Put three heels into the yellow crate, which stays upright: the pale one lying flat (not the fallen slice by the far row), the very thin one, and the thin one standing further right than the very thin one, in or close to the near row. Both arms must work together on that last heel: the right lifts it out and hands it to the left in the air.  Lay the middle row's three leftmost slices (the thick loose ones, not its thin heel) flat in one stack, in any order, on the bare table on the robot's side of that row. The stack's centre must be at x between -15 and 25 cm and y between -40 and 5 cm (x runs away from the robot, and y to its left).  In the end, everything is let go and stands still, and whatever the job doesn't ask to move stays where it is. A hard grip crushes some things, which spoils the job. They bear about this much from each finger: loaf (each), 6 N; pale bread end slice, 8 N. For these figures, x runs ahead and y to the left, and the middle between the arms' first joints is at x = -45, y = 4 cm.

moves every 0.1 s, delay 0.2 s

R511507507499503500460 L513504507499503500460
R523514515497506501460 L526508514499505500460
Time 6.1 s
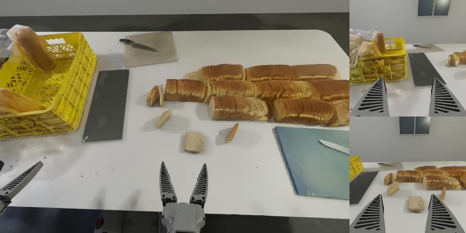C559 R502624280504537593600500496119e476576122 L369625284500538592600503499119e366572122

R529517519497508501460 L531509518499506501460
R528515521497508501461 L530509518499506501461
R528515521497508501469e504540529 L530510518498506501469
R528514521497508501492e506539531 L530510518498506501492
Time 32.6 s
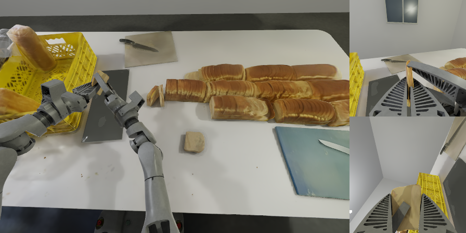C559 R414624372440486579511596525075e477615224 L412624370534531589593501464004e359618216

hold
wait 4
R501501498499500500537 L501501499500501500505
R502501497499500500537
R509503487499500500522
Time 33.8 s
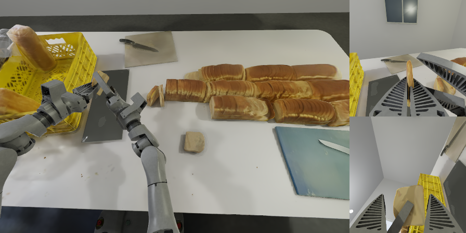C559 R420622366441486579512596526110e481618217 L411624370534531589593501464003e358618216

R528510474497500490500 L468490518500494500500
R530510478497500486500 L468490517500494500500
R532511481496501483500 L468490517500493500500
R533509483496501481500 L468489517500493499500
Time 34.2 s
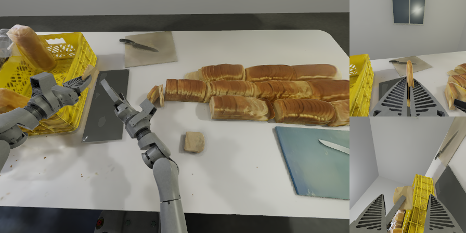C559 R432624358441496580525594523110e490621206 L398620377526530592596501472003e358616220

R532509483496501481500 L468489517500494499500
R532509483496501481500e521499489 L467490517500494500500
R532509483496501481500e519498492 L467491516500493500500
R531509483496501480500 L465493514499493500500
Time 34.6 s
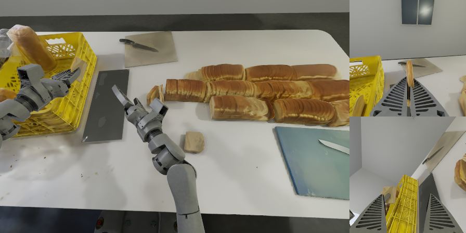C559 R447626352445516582550585517110e500622201 L385615384518529594598501480003e358615225

R532509484496501480500 L464494513498493500500
R532508484496500480500 L462496511498492500500
R532508484496500480500 L461497510498492500500
R532507484496501480500 L461499507497492500500
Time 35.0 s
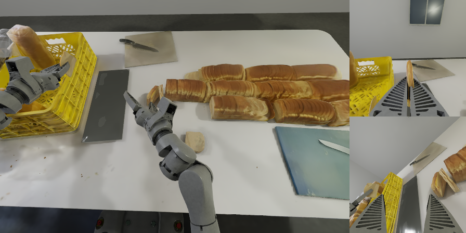C559 R460628347455535582572569511110e507620199 L372613390509531595600500490003e357612230

R532506485496501480500 L461499506496492500500
R532506486496501480500 L461499506496492500500
R533505487497501480500 L460499506496492500500
R533506486496501481500 L460500505496492500500
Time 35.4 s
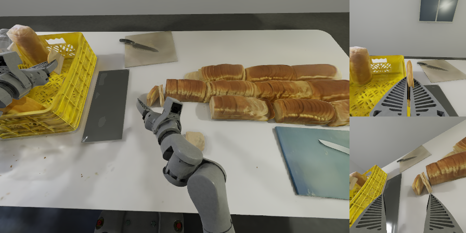C559 R474631341469551580588547505110e515618201 L357613393500535594600500501003e356610234

R533509485496501482500 L460500505496492500500
R530513486496501486500 L463504505496493500500
R526517485495501489500 L465507505496493500500
R523522484494501492500 L469515505494493500500
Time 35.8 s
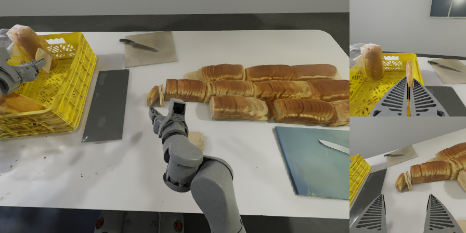C559 R487633336484560578597525500110e520616202 L343614395491540591599500510003e354606240

R522524484494501493500 L474521506493494499500
R522528482493502494500e516492491 L481528505493496499500
R523530481492502495500e518491490 L486532504493497499500
R524531481492502495500 L490534505493498499500
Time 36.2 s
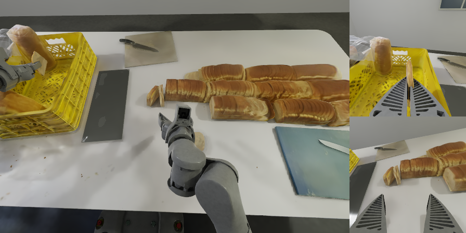C559 R496641331493567574599515496110e524614200 L333622398484548586598500518003e353602245

R524531481493502495500 L492534505493499499500
R524531481493502495500 L493534505493499499500
R525531481492502495500e513492491 L494534505493499499500
R526530482492503495500e514491493 L495533506493499499500
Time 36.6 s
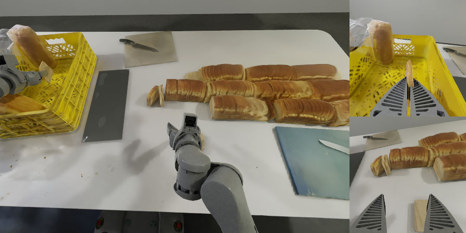C559 R504651325499573568599509493110e529612197 L331638399484557581598500519003e353598249

R524530482493503495500 L494533506493498499500
R518525484494502496500 L494532505494498499500
R514520487495501497500 L495532505495499499500
R512517489496501497500 L495531505495499499500
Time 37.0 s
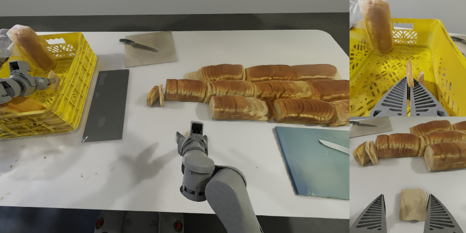C559 R513660319506579562599502488110e532610195 L330653401484565574598500521003e352592255

R507512491497500498500 L496520504497500500500
R503507494e508494498 L497508503
R502505496e509493499 L497502501500500501531
R500505496 L498500500500500500531
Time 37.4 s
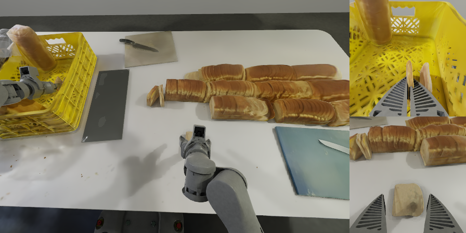C559 R517663317508580560599499488110e533609194 L329662402484568571598500521003e352586259

R499505496 L498499501500500500519
R498505495
R498504496 L501487494
R499502498 L503477487
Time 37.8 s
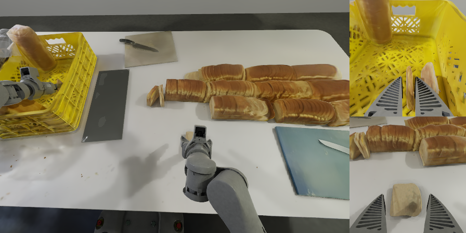C559 R517664317508580559599499487110e535608194 L328663402484569571598500521032e351586259

Re508494500 L504487487
Re509493500 L504492487
R502499501 L504489487
L504488488
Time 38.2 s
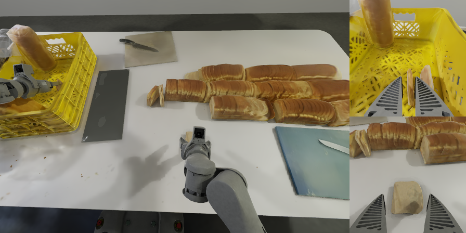C559 R517664316508581559599499488110e536607193 L328655398483568571598501521032e352591255

L504491490
L503496494
Re509493500 L503497495
Re510492500 L503497494
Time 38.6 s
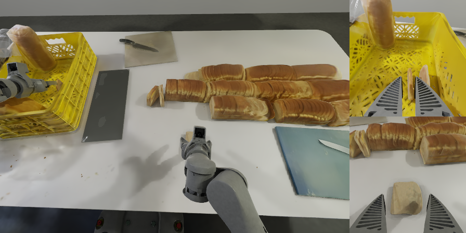C559 R517665316508581559599499488110e537606193 L329650395483568571598502521032e352594253

R502499501 L503496494
L503497495
L502498496
L502498495
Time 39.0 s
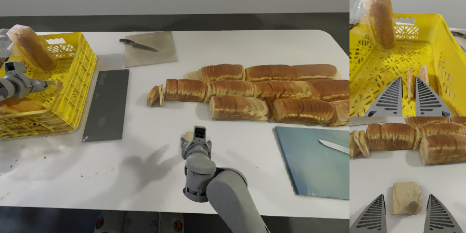C559 R517664317508581559599499488110e539604194 L330648394484568571598501521032e352595252

Re509492500 L502497495
Re510491500 L502499496
R503499501 L502501498
L502502499
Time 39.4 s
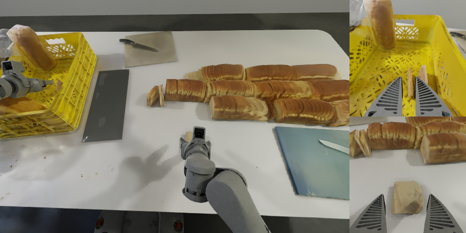C559 R517665317508581559599499488110e540603194 L330646392483568571598501521032e352596251

L502502499
L502502499
L502502499
hold
hold
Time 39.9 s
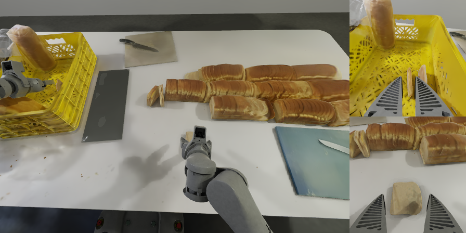C559 R517665317508581559599499488110e541603194 L330647392484568571598501521032e352596251

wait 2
R500509506
R501517512
R505515517
R505510516
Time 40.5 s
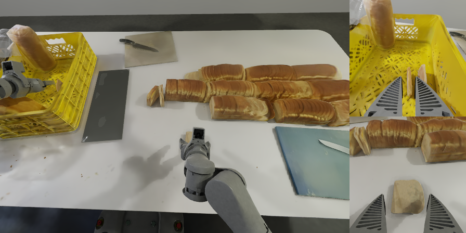C559 R516669317507581558599499489110e541603194 L330647392484568571598501521032e352596251

R504508513
R504506511
R503504509
R503503508
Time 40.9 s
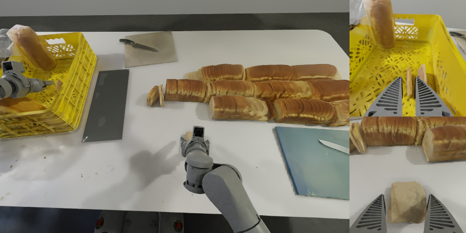C559 R517674321507581558599500488110e539605197 L330647392484568571598501521032e352596251

R503503507
R503503507
R503502507
R503502507
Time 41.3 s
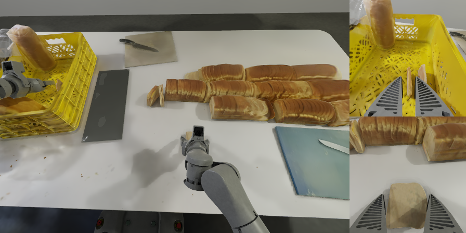C559 R517676323507581558599500488110e538605198 L330647392484568571598501521032e352596251

R503501506501501499481
R503499504501501499481
R503498503501501499491
R503498503
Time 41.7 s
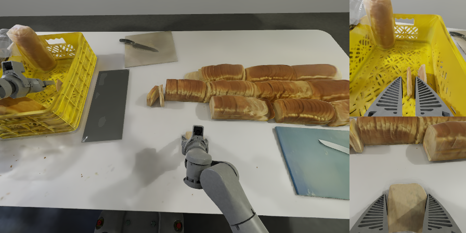C559 R517677324507581558599500488090e537606199 L330647392484568571598501521032e352596251

R503499503
R503499502
R502498502
R502499501
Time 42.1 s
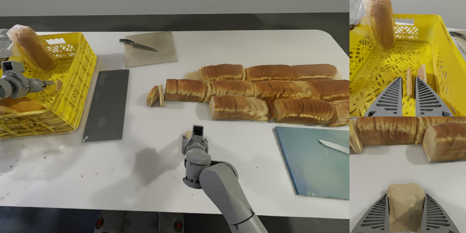C559 R517677324508581558599499487090e537606199 L330647392484568571598501521032e352596251

R501499501
hold
R500499501500500500493
R501499501500500500493
R500500500500500500496
hold
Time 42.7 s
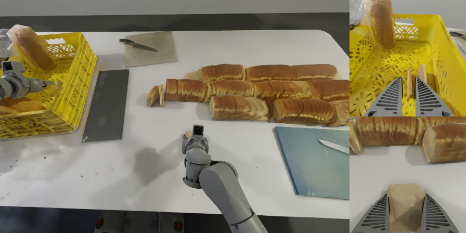C559 R518677325508581559599499487085e537606199 L330647392484568571598501521032e352596251

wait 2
R491493500500493500500 L505490496503501501500
R483484501500487500500 L510480492506502501500
R476482503500482500500 L514475487507503501500
R471485504500480500500 L516473486507504501500
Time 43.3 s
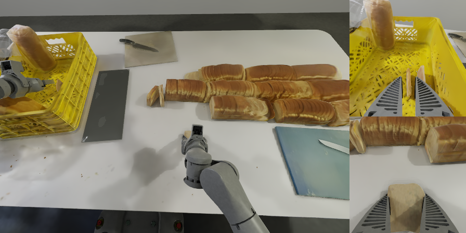C559 R514674325503581559600499495085e539604200 L332642391484565574598501520032e353599248

R470491503500479499500 L517472486508504502500
R470495504500479499500 L517471486508504502500
R469497504500480499500 L520473485508504501500
R471496505501480499500 L520473485508504501500
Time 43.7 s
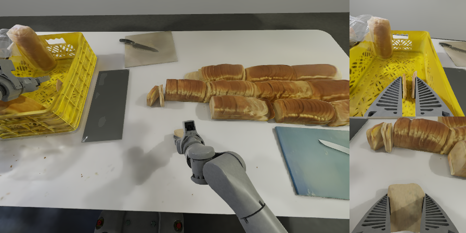C559 R501671326486581557597500525085e544598205 L338630386487556582599501516032e353605240

R472496506501480500500 L523479484506505501500
R474496506500482500500 L525484484504505501500
R473494508501482500500 L531491485503506501540
R470494508501480500500 L536495485502506500540
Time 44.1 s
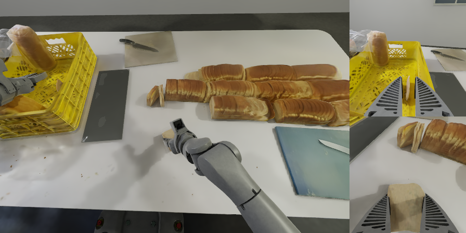C559 R488672326470581550586500551085e546595212 L345620380491548587599501510032e355610232

R470494509501480500500 L537502485500506500540
R469491511502480500500 L537505486499506500540
R467491510502480501500 L536507486499506500533
R466492510501480501500 L536507486499506500516
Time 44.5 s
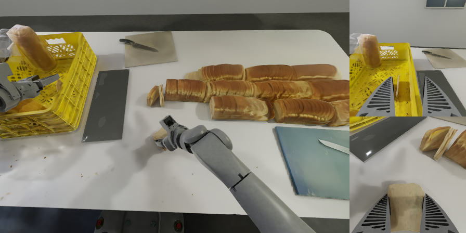C559 R477673327458582539568500573085e544593221 L359619374497547588600501502095e357613228

R467493510501481501500 L536508486498506500505
R466492510502481501500 L536508485498505500500
R469495509502483501500 L535509484498505500500
R471498508501486501500 L533511483498505500500
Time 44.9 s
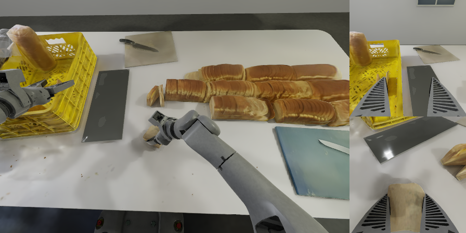C559 R464673328448582526545500589085e540592230 L373622368504549587600501494110e359615224

R477503506501492501500e481507514 L529514482498504500500
R481507504501497501500e484509507 L529516481497503500500
R483512499499498501500 L527516481497503501500
R490509498499498500521 L525515480497503501500
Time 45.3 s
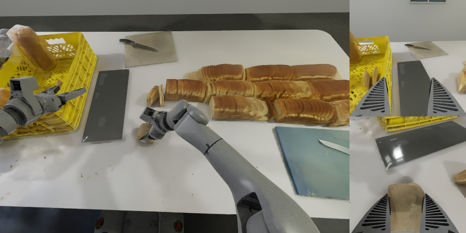C559 R455674332445581521534498594085e534593237 L386627361510552585599500488110e362617220

R495502500500499500521 L524517479497502501500
R499500500500500500512 L525518479497502501500
R507488497 L524517479496502501500e499503487
R513476495 L522517480496502501500e495501488
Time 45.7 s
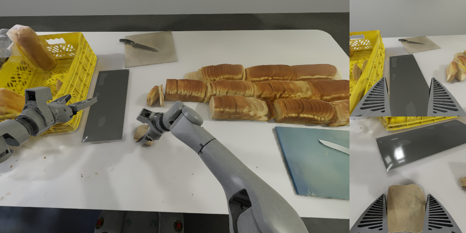C559 R453676331444581520533499594104e533594238 L397633353513555582599501484110e364619216

R521471494500501501500 L521517480496503502500
R526473494500502501500 L525517479496503501500
R527478493500503501500 L522516480497503501500e502502491
R528481492500504502460 L523516481497503501500e506503490
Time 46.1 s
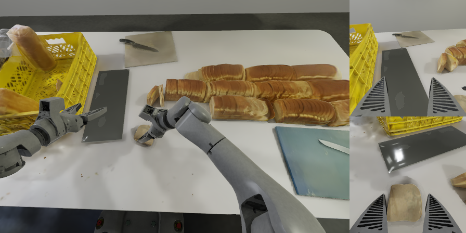C559 R460665330444580522534498594104e538590235 L407640345515559579598501480110e363620212

R530482492500504502460 L525517480497503501500
R533484493500505503460 L527517480497503501500
R533484494501505503472e519491476 L528517481497502500500
R534486494501505503480e517491475 L528516485497502500500
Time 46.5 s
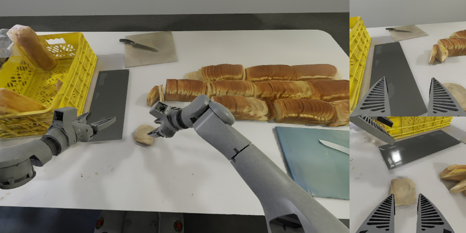C559 R471656329442578526539499592052e546585228 L417647337518563576597501476110e365621209

R531489489500505504500 L529516488498502501500
R532488490500505503500 L530515491498502501500
R534487493500505503500 L531516493498502500500
R527490495500504502500 L531514495498501500500
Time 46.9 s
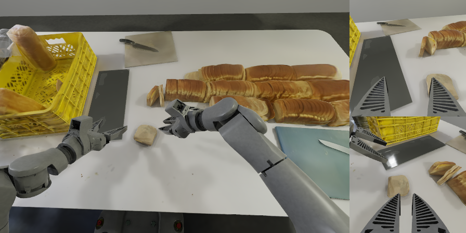C559 R484649327441574532546498589031e553580219 L430654331520566572596501472110e370621207

R521493496500504501500e506495485 L531513497498501501500
R516493496500503502500e504499487 L532512498498502500500e509499510
R510504489498502502500 L522508500e502499508
R504505493 L517506500500501500500
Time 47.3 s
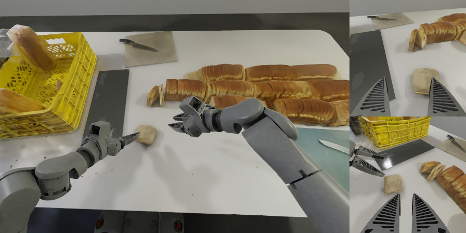C559 R493643327441572537551497586031e557576214 L443660328522569569595501469110e376622209

R501502498 L519507499
Re496510499 L519506499500501500500
Re495512499 L514505500
R498507493 L511503501500500501500
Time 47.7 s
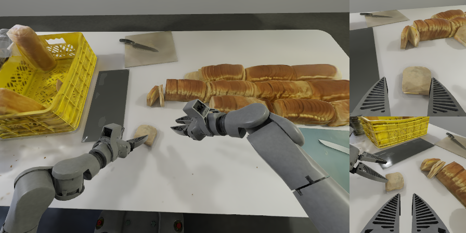C559 R494642327441571538552497585031e557576212 L450664326523570568595500468110e378621211

R499505495 L509502501
L507501502e499499507
Re494512500 L505501501500500500500e496499507
Re493514500 L504500502
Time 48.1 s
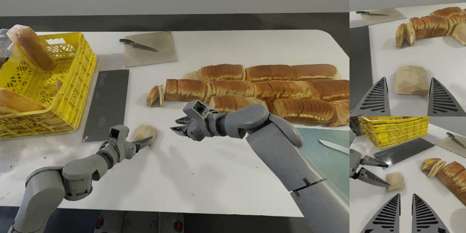C559 R494645325441572537552499586031e556579211 L454665326522571567595501467110e380621212

R498506495 L505500501
L507501500
R502499501 L506501501500501500500
R502499501 L503500502
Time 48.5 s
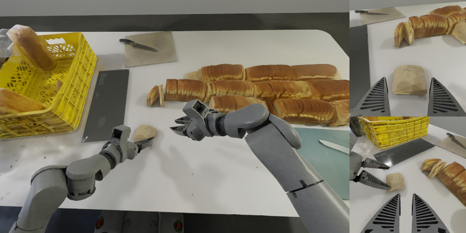C559 R493645325440571537552499586031e555581211 L456666326523571567594501467110e380621213

Re495508501 L502498501
Re496508501 L502499499
R498502498
hold
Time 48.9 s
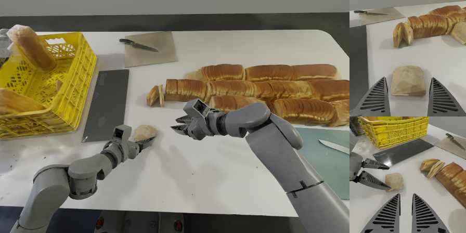C559 R494644325440571537552499586031e554582211 L456666326523571567594501467110e380621214

hold
hold
hold
hold
hold
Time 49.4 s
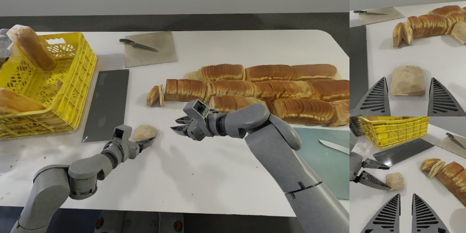C559 R494644325441571537552499585031e554583211 L456666326523571567594501467110e380621214

hold
L502507507
L504514514
L502509513
L500507512
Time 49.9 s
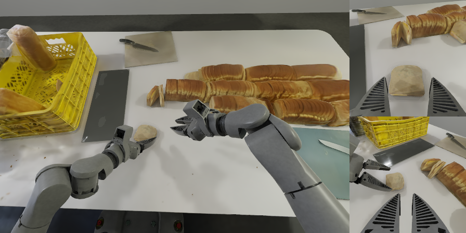C559 R494644325441571537552499585031e554583211 L458669328524571566594501466110e380620215

L501509513
L501509513501500500500e493497513
L500507512e492497512
L498506511
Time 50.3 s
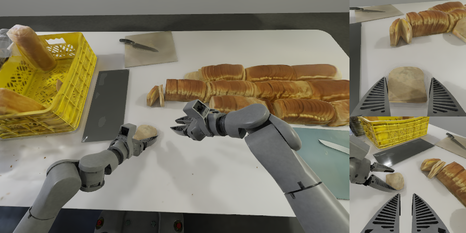C559 R494644325441571537552499585031e554583211 L460673331524571566594500465110e380619219

L499504509
L501503507
L501503506
L501503506
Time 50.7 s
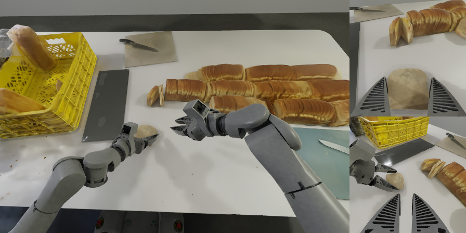C559 R494644325441571537552499585031e554583211 L459675334523571566594501466110e378618222

L501503506
L501502505
L500500503500501500482
L499499503500501500482
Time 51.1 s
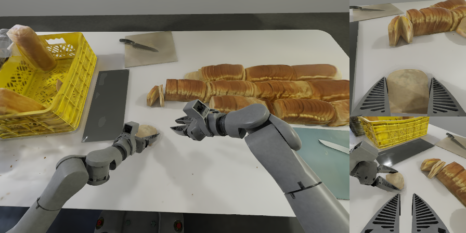C559 R494644325441571537552499585031e554583211 L460677335524571566594501466110e378618223

L498500502500500500491
hold
hold
hold
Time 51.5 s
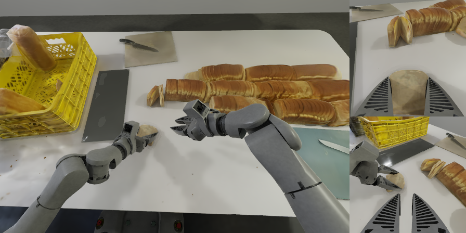C559 R494644325441571537552499585031e554583211 L460676336524571566594501465091e378618224

L499500501500500500494
L500500501500500500494
hold
hold
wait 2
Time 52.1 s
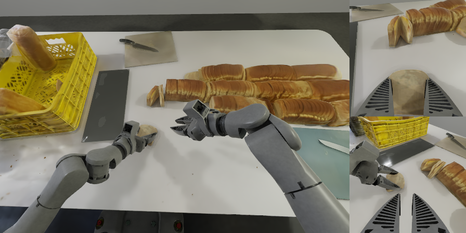C559 R494644325441571537552499585031e554583211 L460677336524571566594501465086e378618224

L500500500501500500505
L500500500500500500505
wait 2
L500501499500500500495
L500501499500500500495
